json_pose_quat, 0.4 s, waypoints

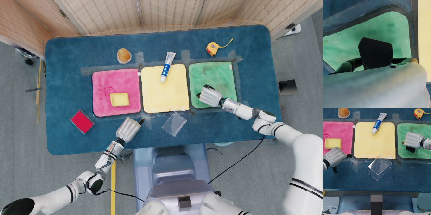R 472 -224 59, 21 -16 -96, 38 92 -7, 54, tips -11 88 133, -21 132 150, -26 80 94, -40 82 78, -56 83 70. L 322 184 89, -11 -25 -96, 75 -65 8, 101, tips 17 70 144, 29 160 145, 28 78 83, 42 83 73, 66 78 80. Camera 330 49 884, 11 -1 -99, -10 -99 0
{"right": {"position": [0.472, -0.224, 0.059], "rotation": [0.120, 0.186, 0.973, -0.060], "gripper": 0.054, "thumb": [-0.011, 0.088, 0.133], "index": [-0.021, 0.132, 0.150], "middle": [-0.026, 0.080, 0.094], "ring": [-0.040, 0.082, 0.078], "little": [-0.056, 0.083, 0.070]}, "left": {"position": [0.322, 0.184, 0.089], "rotation": [0.092, 0.903, 0.407, -0.103], "gripper": 0.101, "thumb": [0.017, 0.070, 0.144], "index": [0.029, 0.160, 0.145], "middle": [0.028, 0.078, 0.083], "ring": [0.042, 0.083, 0.073], "little": [0.066, 0.078, 0.080]}}

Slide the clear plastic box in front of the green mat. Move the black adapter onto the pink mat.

{"right": {"position": [0.468, -0.219, 0.088], "rotation": [0.124, 0.186, 0.973, -0.057], "gripper": 0.032, "thumb": [-0.011, 0.088, 0.134]}, "left": {"position": [0.370, 0.219, 0.086], "rotation": [0.107, 0.860, 0.484, -0.118]}}
